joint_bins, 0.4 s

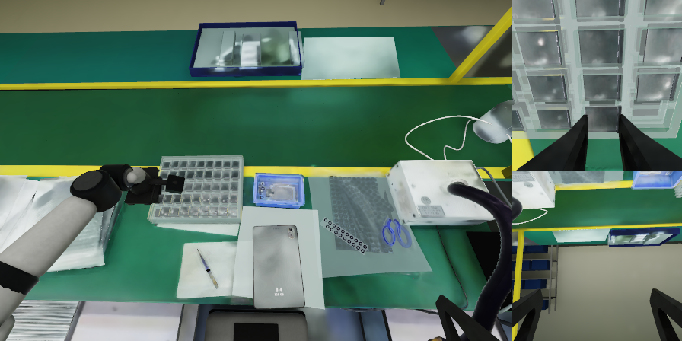R joints 52 71 127 -141 5 -67 -68, 279 -262 380, 79 -3 -61, 5 100 1, 89. L joints -43 40 -43 -75 -26 17 -75, 531 287 51, 0 0 -100, -100 -1 0, 24. Camera 298 -26 652, 47 3 -88, 1 -100 -3

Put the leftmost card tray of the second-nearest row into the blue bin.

128 128 128 128 128 128 128 253 120 137 124 110 135 138 121 60
